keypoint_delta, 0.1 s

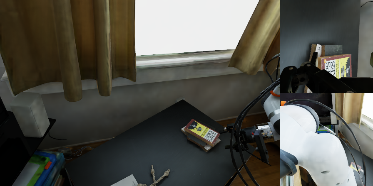R 468 747 617, -82 55 17, -46 -80 39, 87. Camera 862, 4 60 80, 100 -6 0

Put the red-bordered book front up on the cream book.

done
